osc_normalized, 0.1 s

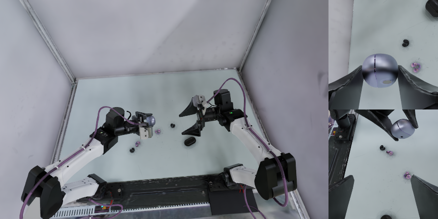R 217 -95 237, -1 99 -16, 100 1 -2, 85. L 260 45 207, 32 -89 -32, -72 -1 -69, 49. Camera -186 2 956, 56 -3 -83, -7 -100 -2

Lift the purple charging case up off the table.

[0.000, 0.000, 0.000, 0.000, 0.000, 0.000, -1.00, -0.029, -0.025, 0.024, -0.019, -0.099, -0.046, 0.91]
